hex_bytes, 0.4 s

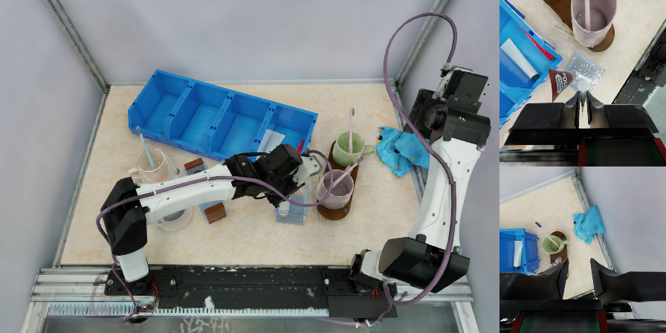R 406 655 471, 27 69 67, 93 0 -38, 48. L 77 816 366, 53 80 27, 45 0 -89, 12. Camera 964, -2 87 49, 100 3 0

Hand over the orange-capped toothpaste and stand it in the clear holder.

80080080080080080073C8068007F97FE80F805FFF
